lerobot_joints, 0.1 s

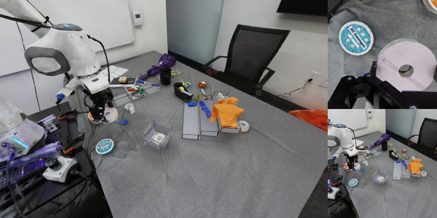R joints -32 -3 8 -162 2 159 13, 336 -154 124, 0 0 -100, 65 76 0, 81. Camera 308 -656 537, 40 62 -68, 81 -58 -6
{"j1.pos": -32.5, "j2.pos": -2.9, "j3.pos": 8.2, "j4.pos": -161.7, "j5.pos": 1.7, "j6.pos": 159.4, "j7.pos": 13.1, "grip.pos": 92}

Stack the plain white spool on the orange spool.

{"j1.pos": -29.8, "j2.pos": -5.3, "j3.pos": 10.5, "j4.pos": -165.3, "j5.pos": 3.3, "j6.pos": 160.8, "j7.pos": 16.6, "grip.pos": 47}
